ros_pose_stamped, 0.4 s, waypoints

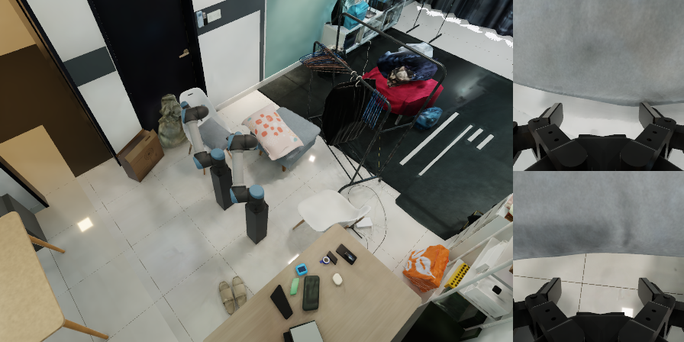R 297 477 474, -5 41 -91, 99 11 -1, 85. L 237 959 492, 27 -27 -92, -96 -18 -23, 85. Camera -817 -1176 2728, 39 45 -80, 75 -66 0
right_pose: {position: {x: 0.2969, y: 0.4768, z: 0.4744}, orientation: {x: -0.654, y: -0.727, z: -0.138, w: 0.157}}
right_gripper: {position: 0.0849}
left_pose: {position: {x: 0.2367, y: 0.9593, z: 0.4919}, orientation: {x: 0.743, y: -0.640, z: 0.196, w: 0.014}}
left_gripper: {position: 0.0847}

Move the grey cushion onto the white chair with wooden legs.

right_pose: {position: {x: 0.3011, y: 0.4876, z: 0.4538}, orientation: {x: -0.654, y: -0.727, z: -0.138, w: 0.157}}
left_pose: {position: {x: 0.2421, y: 0.9648, z: 0.4659}, orientation: {x: 0.743, y: -0.640, z: 0.196, w: 0.014}}
left_gripper: {position: 0.0846}
